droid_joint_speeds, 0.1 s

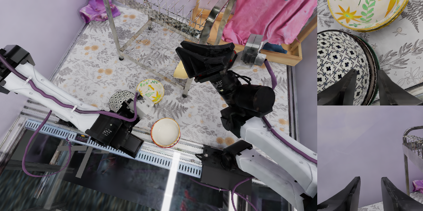R joints 41 53 22 69 -21 27, 170 -47 386, 30 76 58, 95 -28 -13, 24. L joints -104 82 46 -58 -55 -69, 79 95 103, 84 -14 -53, -38 -85 -37, 24. Camera -135 -64 705, 39 11 -91, 26 -96 0

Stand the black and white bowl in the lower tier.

[0.00, 0.00, 0.00, 0.00, 0.00, 0.00, 0.74, 0.01, 0.08, -0.05, 0.01, 0.00, 0.03, 0.74]
